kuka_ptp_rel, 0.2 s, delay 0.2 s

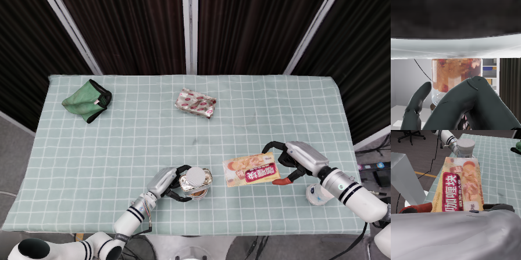R joints 43 -55 -5 -95 -91 48 46, 385 -217 204, -24 81 -53, 96 27 -1, 78, tips -18 86 130, -26 150 144, -26 82 86, -46 82 82, -62 81 71. L joints -37 -116 -5 -60 81 54 -31, 356 13 46, -15 -95 -28, 99 -16 2, 77, tips 10 84 133, 23 148 147, 27 81 88, 40 86 67, 56 85 55. Camera 195 -2 911, 39 1 -92, 2 -100 0

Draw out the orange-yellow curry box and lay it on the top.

R: PTP_REL {A1 0.62, A2 1.89, A3 0.01, A4 -1.28, A5 -0.22, A6 -0.34, A7 0.84}
R: GRIP(33.1)
L: PTP_REL {A1 -0.04, A2 0.00, A3 0.03, A4 0.02, A5 -0.01, A6 0.02, A7 -0.05}
L: GRIP(38.8)
